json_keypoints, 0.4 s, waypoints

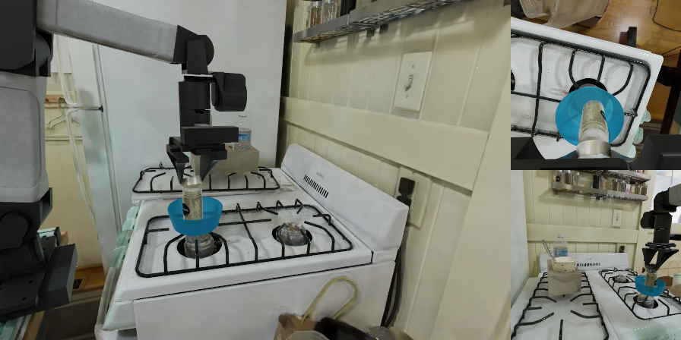R 306 3 167, -1 -5 -100, -100 -2 1, 40. Camera 175 -539 367, 44 84 -31, 89 -45 4
{"arm": {"points": [307.2, 9.3, 286.5, 335.8, 3.8, 166.2, 275.4, 2.8, 167.1]}}

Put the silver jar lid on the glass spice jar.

{"arm": {"points": [308.3, -12.1, 282.1, 315.6, -1.0, 162.4, 295.6, -1.3, 162.8]}}
